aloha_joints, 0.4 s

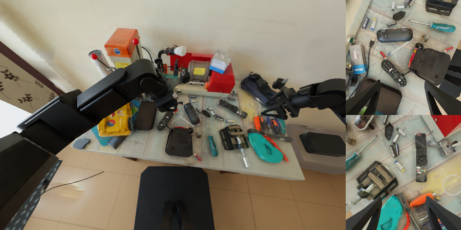R joints -9 60 9 -92 -63 46 68, 477 -386 198, 26 33 -91, 79 -62 0, 63. L joints 43 -27 -55 110 56 -9 -85, 477 27 234, 12 -40 -91, -96 -29 0, 66. Torso joints 20. Base. Camera 216 25 594, 49 -1 -87, 0 -100 1
[0.746, -0.478, -0.961, 1.927, 0.976, -0.161, -1.479, 0.66, -0.149, 1.054, 0.157, -1.607, -1.091, 0.797, 1.179, 0.63, 0.020, 0.000, 0.000, 0.000]

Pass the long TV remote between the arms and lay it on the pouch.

[0.745, -0.478, -0.961, 1.927, 0.976, -0.161, -1.479, 0.66, -0.149, 1.054, 0.157, -1.607, -1.091, 0.798, 1.179, 0.64, 0.020, 0.020, 0.002, 0.005]
